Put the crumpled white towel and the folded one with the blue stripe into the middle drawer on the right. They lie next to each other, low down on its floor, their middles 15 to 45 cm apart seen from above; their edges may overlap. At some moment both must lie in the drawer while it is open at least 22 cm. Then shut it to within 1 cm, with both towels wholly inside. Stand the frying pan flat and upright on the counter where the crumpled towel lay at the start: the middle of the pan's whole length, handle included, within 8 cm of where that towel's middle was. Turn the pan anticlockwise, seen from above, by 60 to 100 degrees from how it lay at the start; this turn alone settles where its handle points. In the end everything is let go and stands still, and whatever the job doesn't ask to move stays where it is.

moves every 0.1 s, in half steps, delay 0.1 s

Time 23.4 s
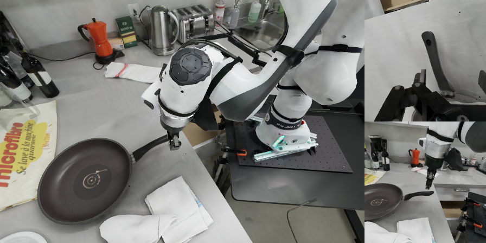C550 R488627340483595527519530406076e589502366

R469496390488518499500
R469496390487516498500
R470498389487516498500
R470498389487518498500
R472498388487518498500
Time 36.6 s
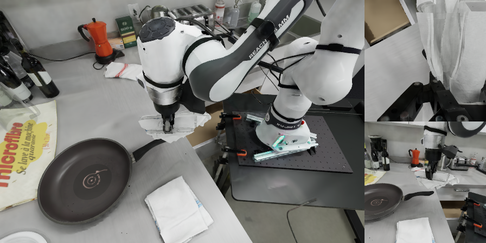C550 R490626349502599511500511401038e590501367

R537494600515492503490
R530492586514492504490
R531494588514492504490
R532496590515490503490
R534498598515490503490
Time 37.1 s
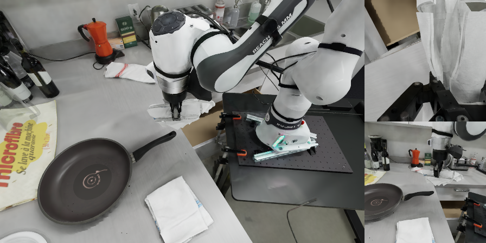C550 R495626364503598517504517402038e595501368

R525498577514492504490
R526500579512492505490
R525502582513490507490
R519500565510490506490
R521504570510490506490
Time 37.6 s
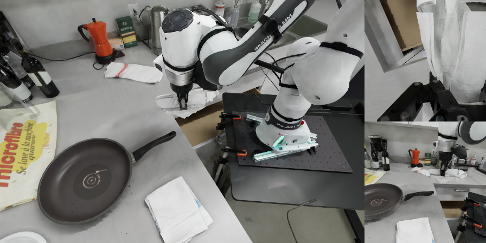C550 R501627378504597524507523403038e599501369

R521508575512488505490
R525514586514488506490
R529520593514486504490
R530526591512486505490
R529528589511484503490
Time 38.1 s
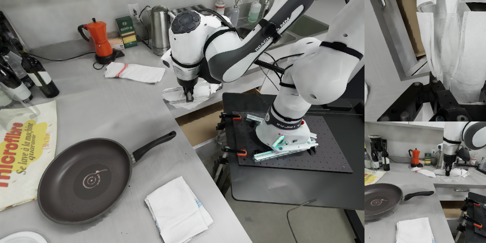C550 R506630393505595530512530405038e601501370

R528536583511484503490
R526542579510482502490
R522556572507482501490
R519566565506482499490
R515576558504480498490
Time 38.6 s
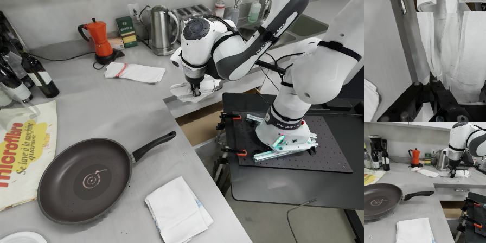C550 R513637409504593537520535409038e599501371

R512582552501482497490
R510588544499484498490
R507594539498484496490
R500596534496484497490
R493598533496484497490
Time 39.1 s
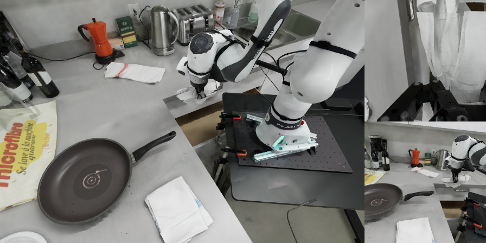C550 R518651419505592539532536412038e586502378

R489602531495486498490
R487606527495486498490
R485610524493486499490
R484612522493486499490
R483612520493488499490
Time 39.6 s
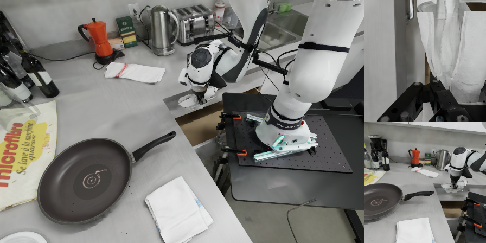C550 R520667426505592539543533416038e569509389

R484614517493488499490
R483614516491488500490
R484614513491488500490
R485614515494492501490
R487614514494494501490
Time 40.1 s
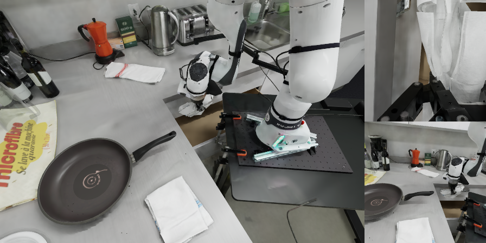C550 R519685431505592539550531419038e552521399

R489614513495496503490
R490614512496496502490
R493614513
R495614512496498502490
R499614514501500502490
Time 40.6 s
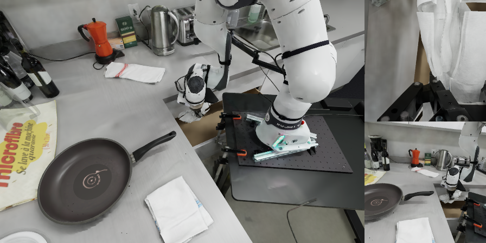C550 R518703435505592539553530421038e541537407

R499614516505502502490
R504612516507504501490
R504612516507504501490
R508610519507504501490
R512608523507504501490
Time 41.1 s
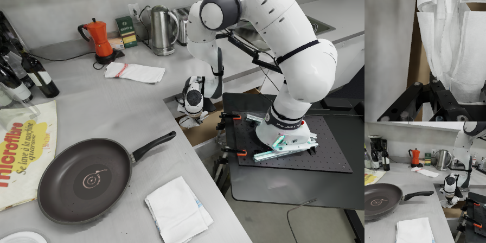C550 R519721440508590543552533421038e533553412

R519606528509506495490
R526602532510506493490
R532600535510510490490e488602516
R539596538511510487490e491602514
R546590544511510483490
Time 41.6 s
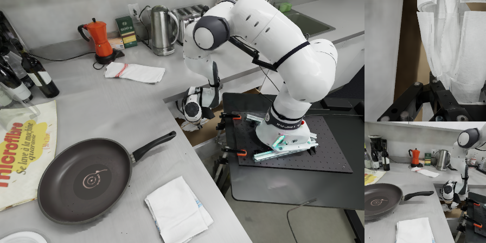C550 R523737446514586549549537421038e530570415

R553584544509508479490
R562574549509508475490
R569564549507508471490
R550546535505506479490
R548538531503504480490
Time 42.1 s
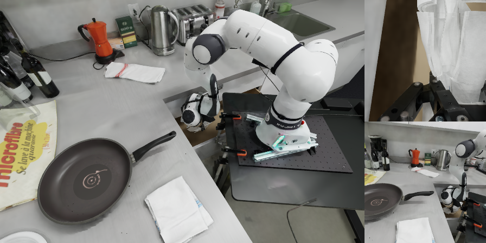C550 R533749455530579553548536420038e530584417

R545532530504504482490
R545530530506504481490
R535526522503502485490
R531524520502502487490
R527522517503500489490
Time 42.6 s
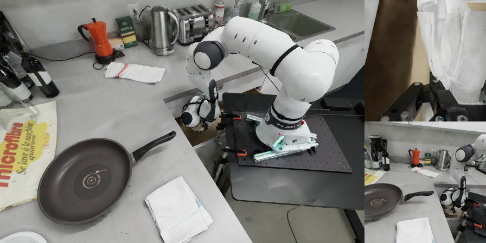C550 R541753460541574554548533419038e532591419

R525518516503500489490
R524518515502500490490
R523518513502500490490
R522518511502500492490
R524520510502500492490
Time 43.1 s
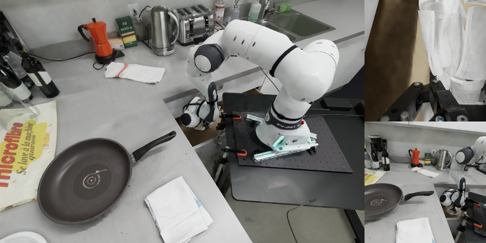C550 R544755463546570555549532419038e533594420

R523520508501500493490
R519520506
R517520502
R514520501
R514520501
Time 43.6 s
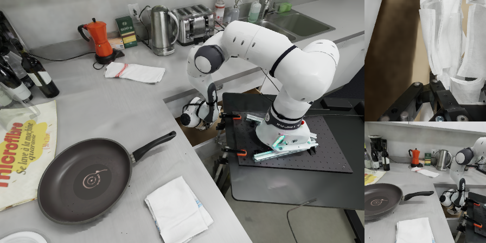C550 R545755465548569555549531419038e533595420

R513520500
R513520500
R512518498
R510518497
R508516498
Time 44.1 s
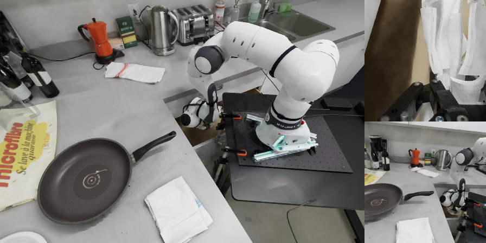C550 R546755465548568555549531419038e533596420

R508516498
R508516498
R508516498
R508516498
R510516497
R508516498
R508516498
R508516498
R508516498500500500540
R508516498500500500540
R507516496500500500540
R504514495498500501532
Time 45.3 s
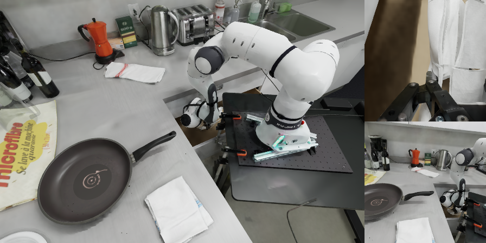C550 R547756465549568555550531419051e534596420

R497504499498500501523
R492494502499500503514
R490490503499500503505
R494490501
R497492499
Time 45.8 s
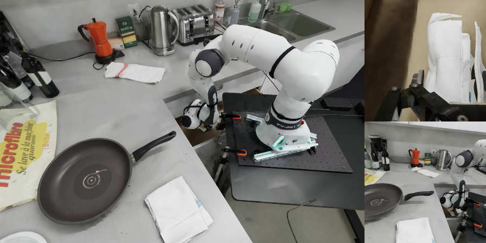C550 R547758465549568555549531419079e534599420

R499492498
R501492497
R503492496
R506494494
R506494494
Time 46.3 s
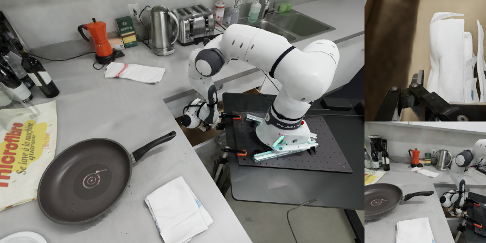C550 R547758465548568555549531419079e534598420

R482490478495496507500
R459486461491492516500
R439478449488490524500
R428472441488488529500
R429462438489488531500
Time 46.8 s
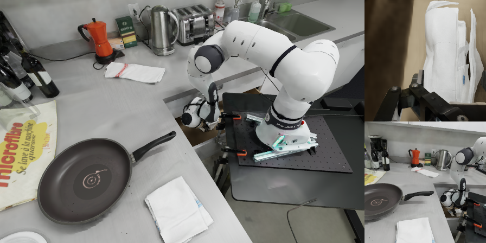C550 R542757460541575551549529418079e533594420

R433454438488488529500
R439434437487490527492
R445416439487492527492
R447390435487492527486
R449368434485492528491
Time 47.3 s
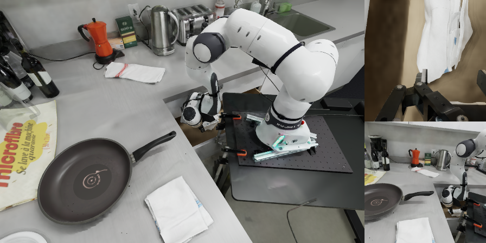C550 R530748448524586544550528418069e531580418

R458350438484492522492
R466336445486494516500
R478330455487498514500
R486326460490498510500
R500326466493500508495e562336447
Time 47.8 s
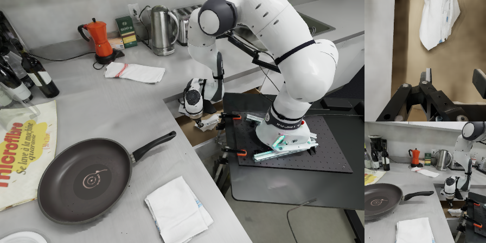C550 R522723437512593534548524416060e535555415

R513324473496502505495
R516324478500506504493
R514322479505510504500
R507322478508514507500
R501320477511516508500
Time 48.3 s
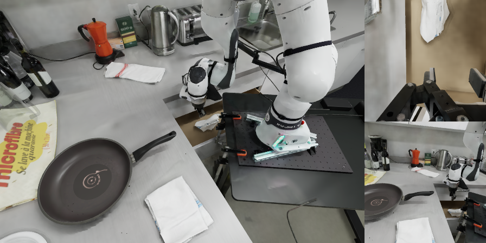C550 R522694431509596528543522412052e548528405

R497322472515516508500
R495324469517516507500
R490328456519514506500
R486330448516512505500
R484344440514510504506
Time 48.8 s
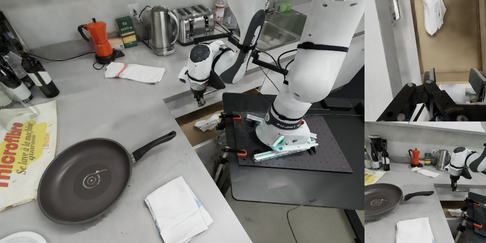C550 R519665423506595531529528409052e572508388

R483354439512508505506
R486376439511506503506
R487394441508504502500
R486410439
R482420437503502501500
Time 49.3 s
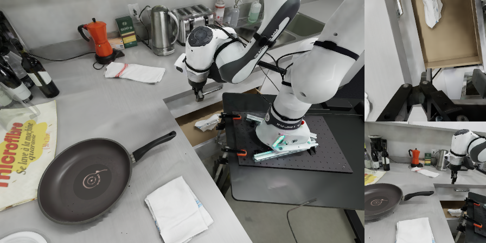C550 R515643410503594534522533408059e595501373

R480428432502500499500
R477436426499498498500
R475442423499496498505
R471444420496496497505
R469448417496496497505
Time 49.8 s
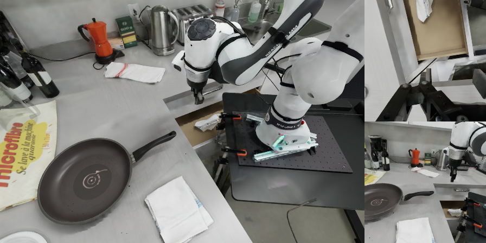C550 R513634395502595532522531407062e606501369

R467450413496496497500
R467456411495494496500
R467460409495494496500
R468464406495494496500
R467466404495494496500
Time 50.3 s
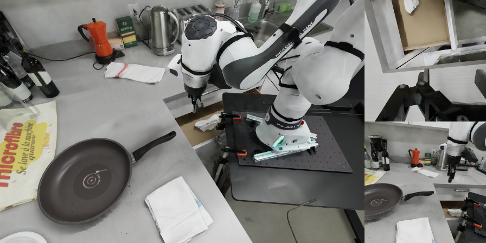C550 R510629379500596527525526407065e609502369

R468470401494496494500
R469474399493496495500
R468480397493496495505
R469484394493496495505
R469486394494496492505
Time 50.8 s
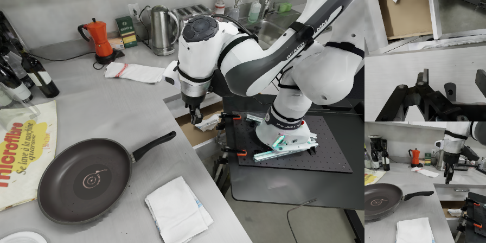C550 R507626362498598521530521407069e609502369

R470486392494496492500
R469488390494496492500
R470488389492496493500
R472490388492496493500
R472490388492496493500
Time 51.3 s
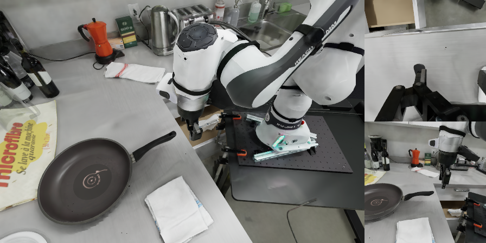C550 R504625344498599515535515408072e603501368

R473492385493494495500
R472492383493494495500
R474494383491494496505
R471496382488494495505
R475496409491498496500
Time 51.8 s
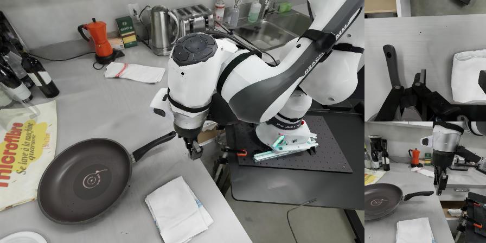C550 R502624327498600509541509409076e597501366

R473498415494498497500
R473498419494498497500
R474498417492498498500
R478498428495500498500
R479498434495500498500
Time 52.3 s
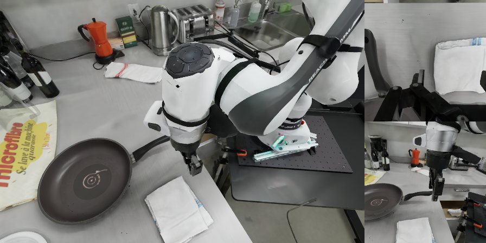C550 R501624315499600505545505411077e592501365

R480496441
R481496442495500498500
R480496445
R482496449
R483498450495502498500
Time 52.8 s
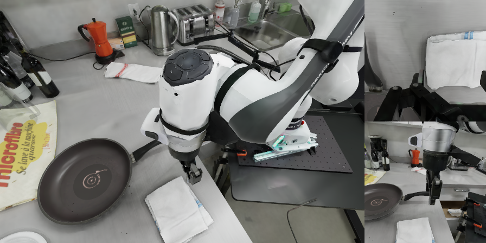C550 R500624310499600504546504411077e590502364

R483498450
R483498450495500498500
R484496457
R487496462
R487496466
